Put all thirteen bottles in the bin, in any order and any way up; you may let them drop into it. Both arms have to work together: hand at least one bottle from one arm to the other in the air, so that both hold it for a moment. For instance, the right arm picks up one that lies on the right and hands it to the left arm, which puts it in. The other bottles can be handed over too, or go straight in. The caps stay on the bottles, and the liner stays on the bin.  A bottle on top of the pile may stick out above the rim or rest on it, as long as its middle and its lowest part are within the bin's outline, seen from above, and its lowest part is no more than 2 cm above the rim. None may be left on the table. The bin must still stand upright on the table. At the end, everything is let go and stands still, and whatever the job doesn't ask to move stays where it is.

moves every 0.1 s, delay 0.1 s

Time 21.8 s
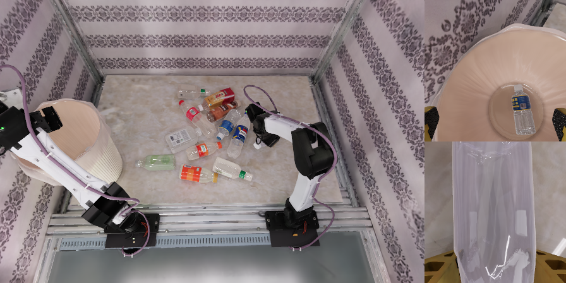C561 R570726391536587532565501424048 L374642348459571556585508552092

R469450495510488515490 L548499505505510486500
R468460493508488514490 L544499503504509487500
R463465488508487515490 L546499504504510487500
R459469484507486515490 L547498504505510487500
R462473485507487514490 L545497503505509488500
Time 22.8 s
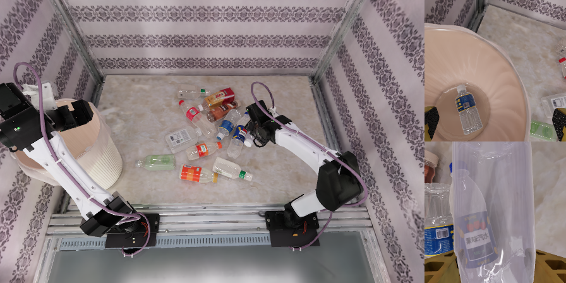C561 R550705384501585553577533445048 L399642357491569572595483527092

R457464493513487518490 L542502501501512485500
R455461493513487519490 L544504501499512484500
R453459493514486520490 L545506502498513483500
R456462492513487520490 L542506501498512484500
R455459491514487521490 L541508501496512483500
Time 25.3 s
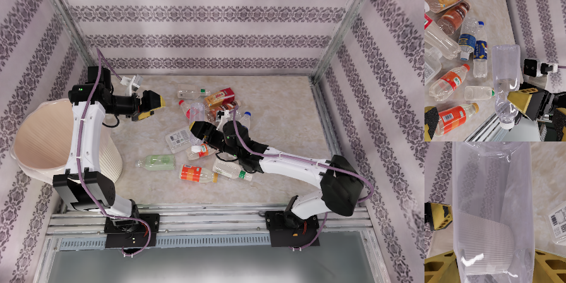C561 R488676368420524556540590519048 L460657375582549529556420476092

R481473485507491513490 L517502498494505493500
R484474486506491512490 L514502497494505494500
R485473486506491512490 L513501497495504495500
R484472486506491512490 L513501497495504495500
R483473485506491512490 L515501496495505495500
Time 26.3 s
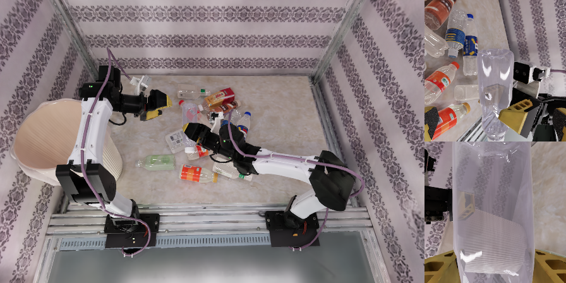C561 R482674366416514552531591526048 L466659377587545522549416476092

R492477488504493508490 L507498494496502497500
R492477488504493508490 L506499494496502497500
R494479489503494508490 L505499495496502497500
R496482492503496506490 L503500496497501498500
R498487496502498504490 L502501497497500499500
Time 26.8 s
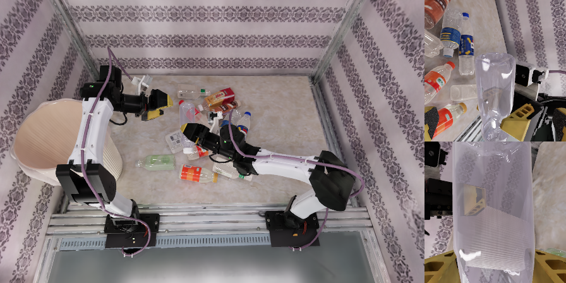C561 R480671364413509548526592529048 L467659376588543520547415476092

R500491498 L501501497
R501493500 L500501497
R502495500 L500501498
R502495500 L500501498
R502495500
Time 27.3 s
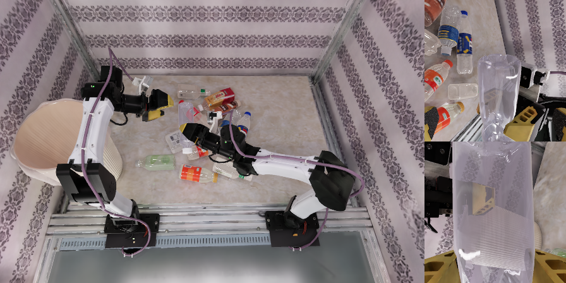C561 R480670363412507547523592530048 L467659376589542519546414478092

R501495500
R501496500
R501497501
hold
hold
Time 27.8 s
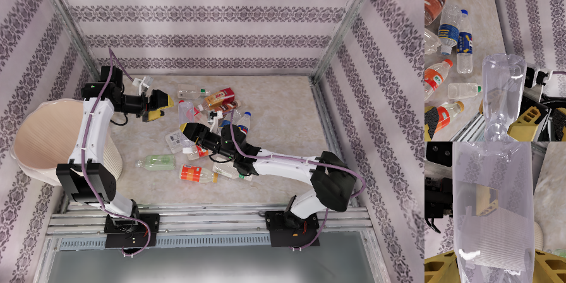C561 R480669363412506547523592531048 L467659376589542519546414478092

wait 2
L510501498502501501500
L521503497504502502500
L532507500507502503500
L536508508511501504500
L532509517511498503500
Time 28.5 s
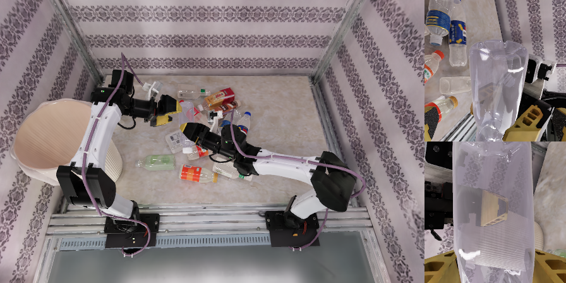C561 R480669363412506547522592531048 L476662371589543513545413478092

L527508524511496502500
L519504525510494502500
L513500524510494501500
L507497521509494501460
L502497518508495501460
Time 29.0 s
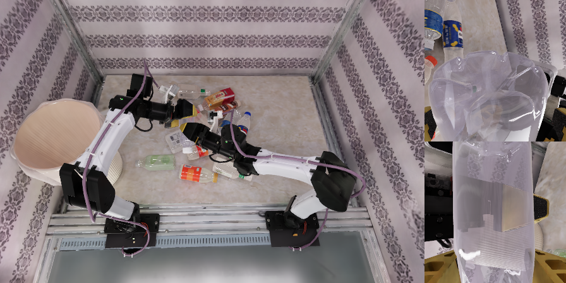C561 R480669363412506547523592531048 L486667373589544512546415475092

L500496516508496501460
L499496514508497501471
L499496513508497501475
L499495513508497501476
L499495513508497501476
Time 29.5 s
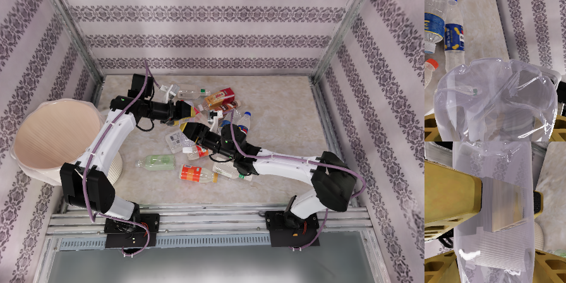C561 R480668363412506547523592531048 L487667374588544514547415476050

L499496513507497501490
L499496512507498501490
R499502499 L499496511507498501490
R499503498 L499496510506498501490
R499503498 L499497508505498501490
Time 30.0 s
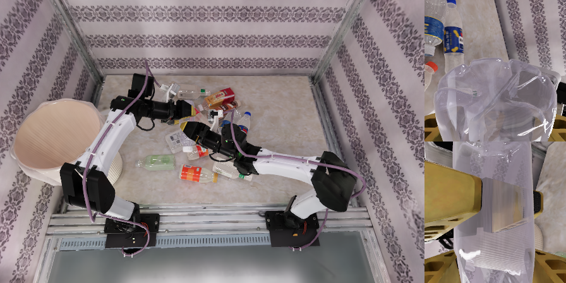C561 R480668364412505548523592531048 L487667375589544515546415474050

R499503497499499500540 L499498507505499501490
R498504496499498500540 L498498506504499501490
R498503496499498500535 L498499503
R499503498499499500508 L500501493496502498490
R500503500 L501501489494503498490
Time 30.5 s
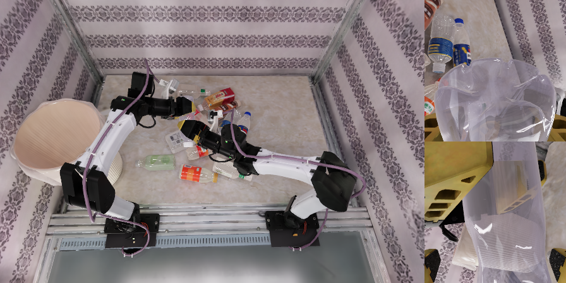C561 R480668363412505547522592531091 L487666380586545524550420468050

R501503500 L501501489493503498490
R501503500 L501501489494503498490
R501503500 L501501489494503498490
R513503494 L489499495496499499490
R526502487 L475496502498494500490
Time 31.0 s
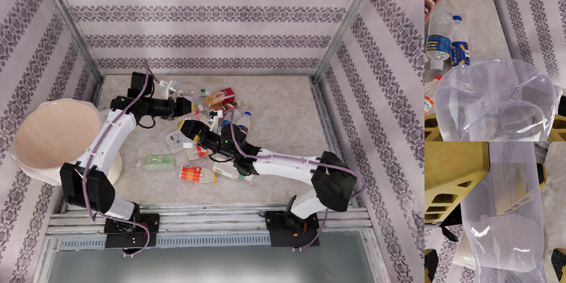C561 R480668363412505547522593531092 L486666379587544522549419469050

R538500485500504499500 L464489503503490503490
R542496487500508499500 L461481500507489505490
R542500491500511497500 L462475495510489507490
R540509499498513495500 L462472494511488509490
R537515504497514493500 L460475494510487510490
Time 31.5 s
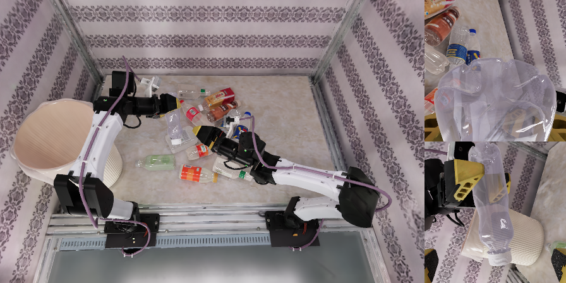C561 R494664356413502550520593532092 L472661380583545534554421472050

R535517508497514493500 L460478493509487511490
R535517510497515493500 L459480493508487512490
R536516511497515493500 L460480492507487513490
R537515513497515493500 L461480492507487513490
R539516514497516493500 L461481491506486514490
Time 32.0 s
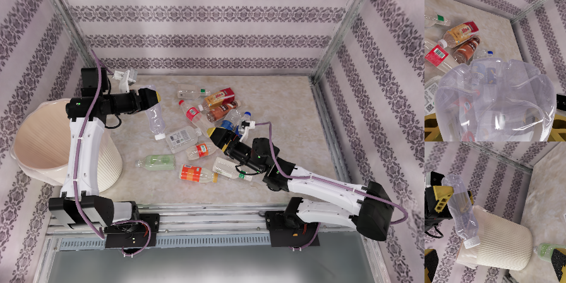C561 R504664355419504558525593528092 L458650379572546551565429472050

R539517513497516493500 L460481490505485514490
R538518512497515492500 L461482491505486514490
R538517512497515492500 L460482491504486514490
R539517512497515492500 L460482491503485514490
R537518511497515492500 L462484491503486514490
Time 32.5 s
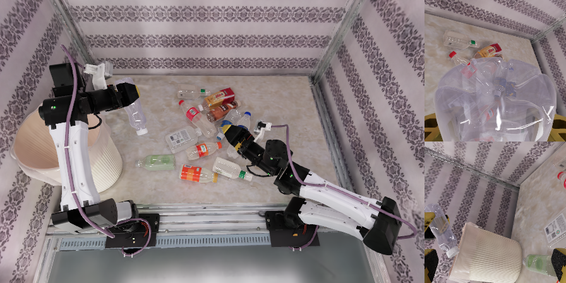C561 R518664358429506570531592523092 L441638376554549568579443478050

R539519511497515492500 L461486493502486514490
R540519511496515492500 L459488494501485514490
R537518510496514492500 L462490497501486513490
R538517509496514492500 L461490497502486514490
R540519509496515491500 L460489497502486515490
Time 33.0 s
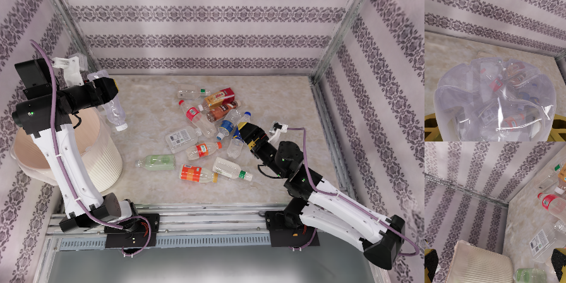C561 R531664360440508580535592518092 L427627372534549580590457488050

R536519509496514491500 L463491498502487513490
R537519508496514491500 L462489498501486514490
R539519508496514491500 L460489497501485514490
R536518508496513491500 L463490499500487512490
R538518507496513491500 L461492498499486512490
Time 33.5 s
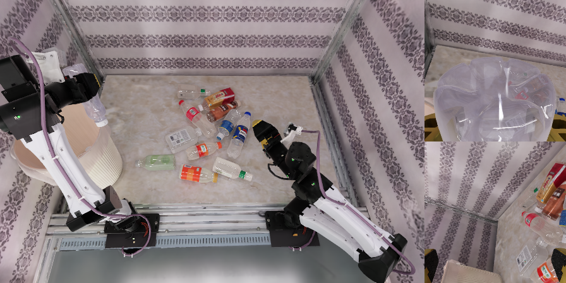C561 R545665362453510588540591511092 L415619369514547587596472500050

R540517506496513492500 L458493497497486512490
R546517507495514492500 L452498496496484513490
R546518505495514492500 L449503494495483513490
R541518504494512492500 L452512494494484511490
R533516503494509492500 L456513495494485510490
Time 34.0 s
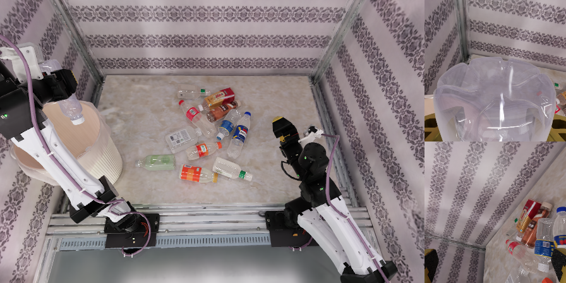C561 R563666365474511596544590502092 L400615367493547588598486516050

R524515502495506493500 L464512498495488509490
R518512501496503494500 L469510499496490508490
R515509500497503495500 L471505500498491508490
R511509501497502496500 L476500500499493508490
R509509500497502496500 L478500501499493507490
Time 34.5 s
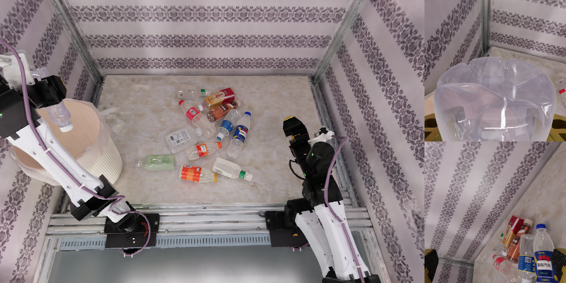C561 R573667366484514598547588495092 L391620364482553583596491526050

R510508501497502496500 L478500501498494506490
R512508501497503496500 L477501501497493505490
R509508501497502497500 L479501502497494504490
R508508501497502497500 L482503501496494503540
R509508501497502497500 L483505499495494502540
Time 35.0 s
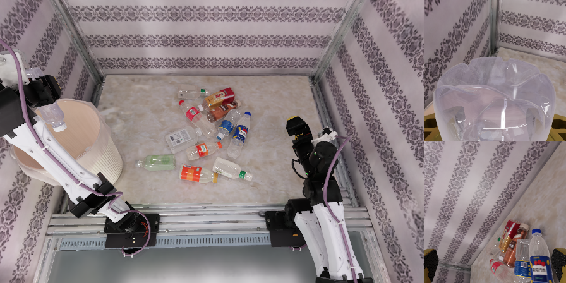C561 R576668367487514598548588493092 L387620364478553582596495529055

R511508501497503497500 L482507498494494501533
R511508501497503496500 L482509497493494501506
R507508501497502497500 L485510498494494500500
R505508501497501497500 L488510498495495500500
R503508501497500497500 L490508498496495501500
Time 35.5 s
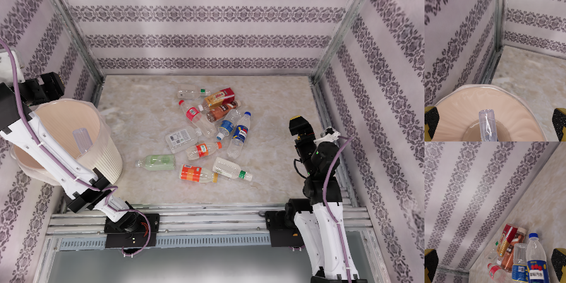C561 R578668367490514598548587492092 L384620364476555580595497530092

R503508501497501497500 L490507498496495501500
R503508501497501497500 L490507498496495501500
R503508501497501497500 L491507499497496501500
R503508501497501498500 L492506500497497500500
R503507501497501498500 L494505501498498500500
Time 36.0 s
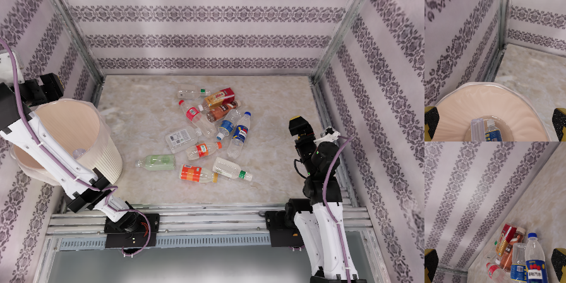C561 R579668367490515598549587492092 L383620364474557578594498533092

R502506501 L496503501
R501505501 L498502501
R501503501
hold
L501498501
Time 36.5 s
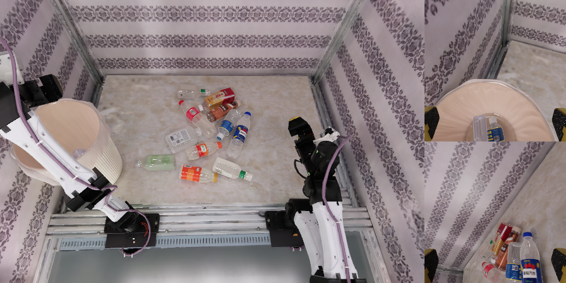C561 R579670367491517598551586490092 L382622363473558577594498535092

L501498501
L500498501
L500498501
L500498501
L501498501
L500498501
L506499501502500499500
L512499501503500498500
L522499502506500496500
L532494501509501496500
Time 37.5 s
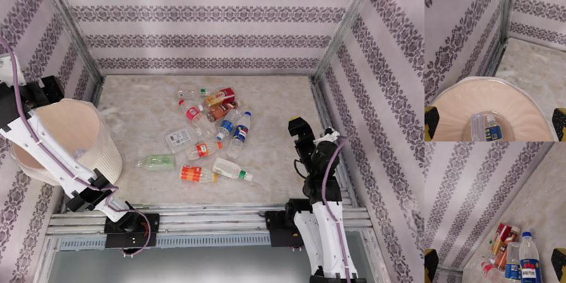C561 R579670367491518598551586489092 L383625364475560576594496534092

L540491501511501494500
L541489501512500492500
L542491503510500488496
L540494504507500485500
L539496504504500483500
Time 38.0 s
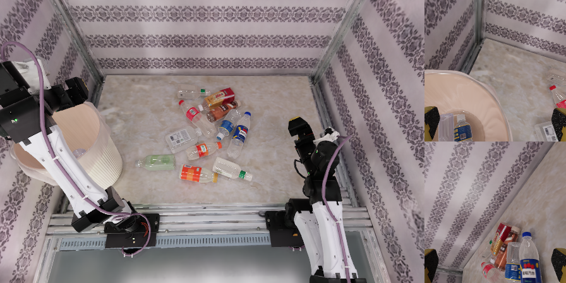C561 R579670367491518598551586489092 L400626365486555582595483527090

L539499504502501482500
L540501502500501482500
L542502500498501481500
L542502498496501481500
L542503497493501481500
